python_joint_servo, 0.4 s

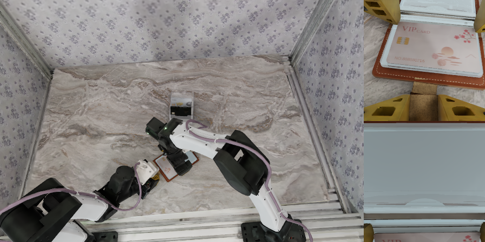R joints 48 126 91 -56 -2 106, 269 5 15, -3 2 -100, -84 -54 1, 84. L joints -42 91 9 44 8 5, 220 85 14, 51 -61 -61, -77 -64 0, 20. Camera -40 -20 913, 47 -1 -88, -6 -100 -2
right.servo_j([0.838, 2.191, 1.595, -0.974, -0.032, 1.849])
right.gripper.move(0.084)
left.servo_j([-0.738, 1.589, 0.164, 0.774, 0.137, 0.085])
left.gripper.move(0.020)

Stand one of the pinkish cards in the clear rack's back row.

right.servo_j([0.818, 2.158, 1.587, -0.995, -0.052, 1.821])
right.gripper.move(0.078)
left.servo_j([-0.738, 1.589, 0.164, 0.774, 0.137, 0.086])
left.gripper.move(0.017)
